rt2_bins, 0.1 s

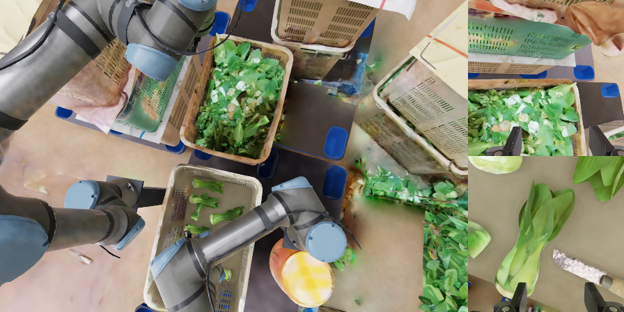R -218 141 250, 0 8 -100, -91 -42 -3, 57. L 522 71 1025, 45 29 -84, 89 -19 41, 65. Camera 99 -133 1533, 17 8 -98, 16 -99 -6

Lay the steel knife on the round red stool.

0 117 128 129 127 126 152 87 128 128 128 128 128 128 64
